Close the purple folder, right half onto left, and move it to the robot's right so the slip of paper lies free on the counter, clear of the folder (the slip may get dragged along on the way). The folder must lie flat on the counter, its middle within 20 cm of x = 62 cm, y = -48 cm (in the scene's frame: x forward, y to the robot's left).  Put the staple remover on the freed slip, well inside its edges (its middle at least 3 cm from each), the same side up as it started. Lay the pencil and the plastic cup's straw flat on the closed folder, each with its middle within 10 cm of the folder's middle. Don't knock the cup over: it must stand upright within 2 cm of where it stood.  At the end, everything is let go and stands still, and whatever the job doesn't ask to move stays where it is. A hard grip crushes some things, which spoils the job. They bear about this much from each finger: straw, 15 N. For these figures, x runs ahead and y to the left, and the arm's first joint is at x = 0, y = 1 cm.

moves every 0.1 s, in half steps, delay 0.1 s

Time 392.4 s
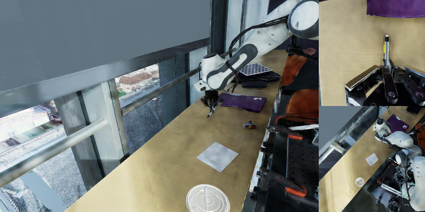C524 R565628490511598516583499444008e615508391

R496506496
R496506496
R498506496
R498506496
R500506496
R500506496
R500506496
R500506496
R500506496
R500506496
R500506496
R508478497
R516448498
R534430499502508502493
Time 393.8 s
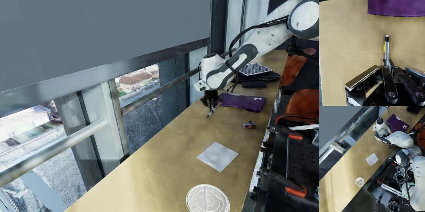C524 R564628490511598515583500444008e615507391

R552412503506516501493
R570416505512536501493
R582428502516552502493
R594446501518564500493
R599456499520570500493
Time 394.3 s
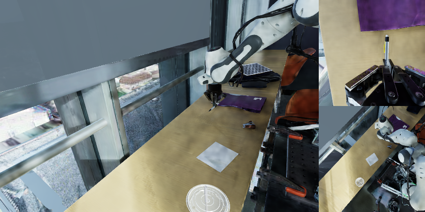C524 R572620493511598517573504431008e618499392

R600460503522572500493
R598460505524572500493
R598458505524572500493
R596456507524572502493
R596454507524572502493
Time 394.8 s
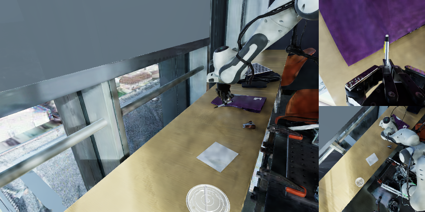C524 R587620496519596522537513408008e618494391

R596452509526572502493
R596452509526574502493
R596454509526574502493
R594454509526574502493
R594454509526572502493
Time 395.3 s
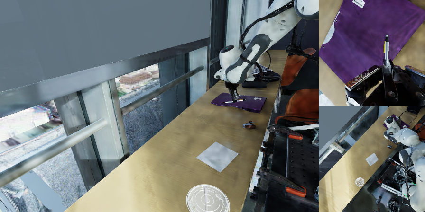C524 R603618499527593523495526403008e617492391

R594458509524572500493
R592462509524574500493
R582478508520566500493
R571494509520558500493
R551512509514538497493
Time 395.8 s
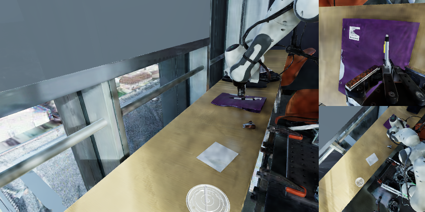C524 R617616501535591521456535417008e617492391

R537522512511524495493
R525520514509514495493
R519512516508510497493
R516496518508508497514
R516484520508506497511
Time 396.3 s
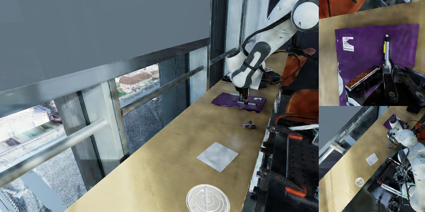C524 R621623500537591519448537424008e617497391

R517484516506506497510
R515484511506506497500
R515486509506506497500
R515484509506506497500
R515486509504506496500
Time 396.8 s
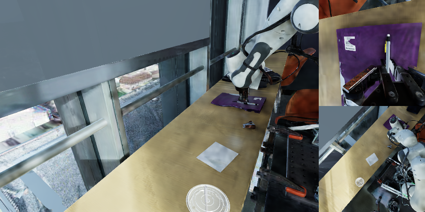C524 R621623501537591520447538425018e617498392

R511486509
R505488507
R502492502
R500494500
R500496498
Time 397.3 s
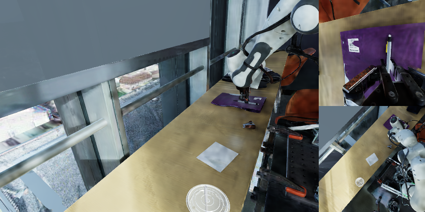C524 R623622502539590521446541427018e617498391

hold
hold
hold
hold
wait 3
R491460491
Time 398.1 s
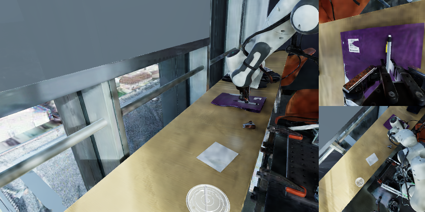C524 R623621502539590521446541427018e617497391

R480422482
R453416441493488507540
R429426397485476515540
R415454353478466520540
R410478331476460524536
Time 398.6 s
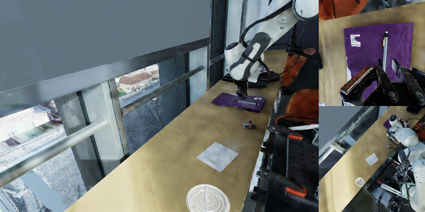C524 R616612498535591521448538423033e615488388

R423488314475458526528
R438488307475456526519
R458484303475452530511
R474478303473448534500
R491472318475452532500
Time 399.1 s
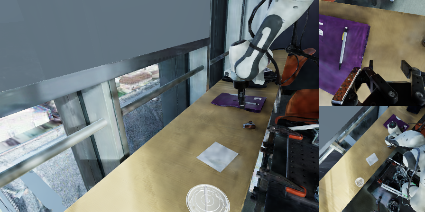C524 R601613469518598511465517408066e618469382

R504468336479456530500
R506466370486466525500
R502470396490472521500
R498474432495482516500
R494478459499488512500
